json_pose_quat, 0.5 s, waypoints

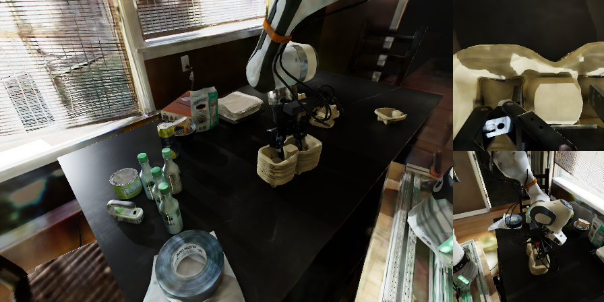R 395 -90 95, -33 14 -93, 40 92 0, 74. Camera 199 506 540, 50 -64 -58, -80 -59 -4
{"arm": {"position": [0.395, -0.090, 0.095], "rotation": [0.179, -0.199, -0.963, -0.037], "gripper": 0.074}}

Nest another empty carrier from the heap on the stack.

{"arm": {"position": [0.405, -0.104, 0.148], "rotation": [0.164, -0.198, -0.966, -0.033], "gripper": 0.083}}
